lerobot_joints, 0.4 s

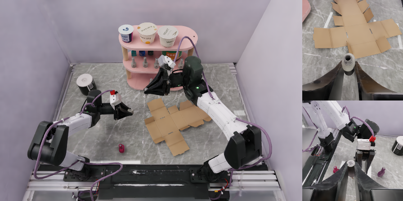R joints 26 84 74 10 -74 1, 255 1 367, -18 98 0, 98 18 -1, 13. L joints -14 83 34 23 65 19, 280 91 140, 16 -97 -18, -98 -17 7, 19. Camera -187 -25 966, 54 1 -84, 1 -100 0
{"right_j1.pos": 25.8, "right_j2.pos": 83.8, "right_j3.pos": 73.9, "right_j4.pos": 10.4, "right_j5.pos": -74.0, "right_j6.pos": 1.1, "right_grip.pos": 15, "left_j1.pos": -14.0, "left_j2.pos": 83.2, "left_j3.pos": 34.3, "left_j4.pos": 23.5, "left_j5.pos": 65.2, "left_j6.pos": 19.3, "left_grip.pos": 22}

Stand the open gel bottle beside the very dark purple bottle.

{"right_j1.pos": 25.8, "right_j2.pos": 83.5, "right_j3.pos": 74.2, "right_j4.pos": 8.4, "right_j5.pos": -73.5, "right_j6.pos": 0.2, "right_grip.pos": 0, "left_j1.pos": -1.9, "left_j2.pos": 90.5, "left_j3.pos": 22.8, "left_j4.pos": 47.5, "left_j5.pos": 60.1, "left_j6.pos": 17.0, "left_grip.pos": 0}
